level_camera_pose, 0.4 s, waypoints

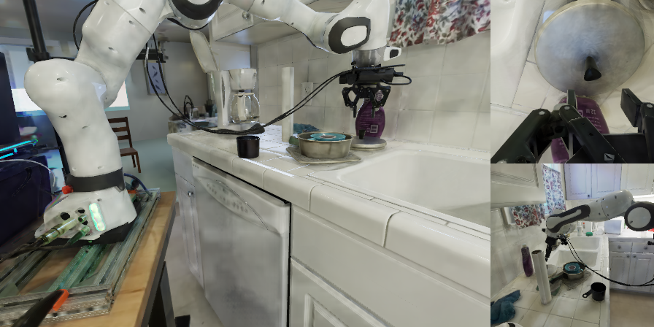R 400 85 824, 20 93 32, -85 0 52, 46. Camera 198, -1 28 96, 100 3 0
R600521456520593532415500552046

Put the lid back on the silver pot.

R601537458519593532415500552046
